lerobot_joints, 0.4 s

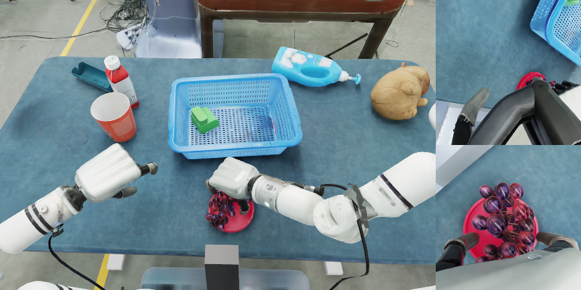R joints 59 -94 5 -110 -39 53 -74, 280 -1 42, -14 11 -98, 62 78 0, 75, tips 0 77 139, -11 141 157, -15 77 85, -31 80 76, -49 80 72. L joints 10 -85 -42 -90 -16 -54 176, 281 187 144, 24 -40 -89, 46 -75 47, 51, tips 5 86 129, 21 130 142, 24 82 99, 35 81 74, 51 81 66. Camera -1 1 703, 56 3 -83, 2 -100 -3
{"right_j1.pos": 59.1, "right_j2.pos": -93.6, "right_j3.pos": 4.7, "right_j4.pos": -110.1, "right_j5.pos": -38.7, "right_j6.pos": 52.9, "right_j7.pos": -74.3, "right_grip.pos": 73, "right_thumb_x.pos": -0.2, "right_thumb_y.pos": 76.8, "right_thumb_z.pos": 139.1, "right_index_x.pos": -11.0, "right_index_y.pos": 140.6, "right_index_z.pos": 157.0, "right_middle_x.pos": -14.7, "right_middle_y.pos": 76.6, "right_middle_z.pos": 85.5, "right_ring_x.pos": -30.8, "right_ring_y.pos": 80.4, "right_ring_z.pos": 75.9, "right_little_x.pos": -48.6, "right_little_y.pos": 80.0, "right_little_z.pos": 71.7, "left_j1.pos": 10.4, "left_j2.pos": -84.9, "left_j3.pos": -41.9, "left_j4.pos": -89.6, "left_j5.pos": -15.8, "left_j6.pos": -54.0, "left_j7.pos": 176.2, "left_grip.pos": 53, "left_thumb_x.pos": 5.1, "left_thumb_y.pos": 85.6, "left_thumb_z.pos": 129.0, "left_index_x.pos": 21.1, "left_index_y.pos": 130.4, "left_index_z.pos": 142.3, "left_middle_x.pos": 23.7, "left_middle_y.pos": 82.4, "left_middle_z.pos": 98.5, "left_ring_x.pos": 34.6, "left_ring_y.pos": 81.0, "left_ring_z.pos": 74.5, "left_little_x.pos": 50.8, "left_little_y.pos": 80.9, "left_little_z.pos": 65.8}

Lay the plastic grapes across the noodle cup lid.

{"right_j1.pos": 60.4, "right_j2.pos": -90.9, "right_j3.pos": 5.4, "right_j4.pos": -113.8, "right_j5.pos": -36.2, "right_j6.pos": 53.8, "right_j7.pos": -75.4, "right_grip.pos": 81, "right_thumb_x.pos": -0.2, "right_thumb_y.pos": 76.8, "right_thumb_z.pos": 139.1, "right_index_x.pos": -11.0, "right_index_y.pos": 140.6, "right_index_z.pos": 157.0, "right_middle_x.pos": -14.7, "right_middle_y.pos": 76.6, "right_middle_z.pos": 85.5, "right_ring_x.pos": -30.8, "right_ring_y.pos": 80.4, "right_ring_z.pos": 75.9, "right_little_x.pos": -48.6, "right_little_y.pos": 80.0, "right_little_z.pos": 71.6, "left_j1.pos": 10.4, "left_j2.pos": -84.9, "left_j3.pos": -41.9, "left_j4.pos": -89.6, "left_j5.pos": -15.8, "left_j6.pos": -54.0, "left_j7.pos": 176.2, "left_grip.pos": 60, "left_thumb_x.pos": 4.9, "left_thumb_y.pos": 86.4, "left_thumb_z.pos": 128.2, "left_index_x.pos": 21.1, "left_index_y.pos": 130.2, "left_index_z.pos": 142.2, "left_middle_x.pos": 23.7, "left_middle_y.pos": 82.4, "left_middle_z.pos": 98.5, "left_ring_x.pos": 34.6, "left_ring_y.pos": 81.0, "left_ring_z.pos": 74.5, "left_little_x.pos": 50.8, "left_little_y.pos": 80.9, "left_little_z.pos": 65.8}
